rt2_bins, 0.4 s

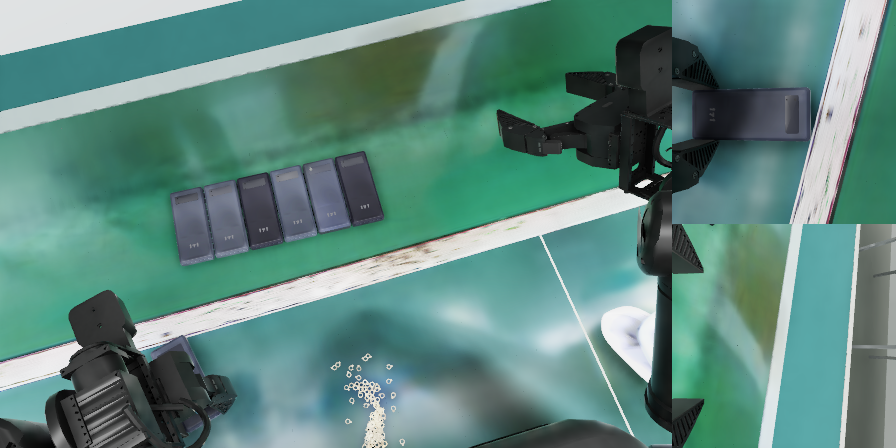R 479 -345 122, 77 21 -60, 25 -97 -2, 108. L 217 167 29, -9 -2 -100, 25 -97 0, 47. Camera 150 12 743, 34 -10 -93, -28 -96 0

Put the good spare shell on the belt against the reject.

0 128 128 128 128 128 128 0 139 89 130 128 132 115 184
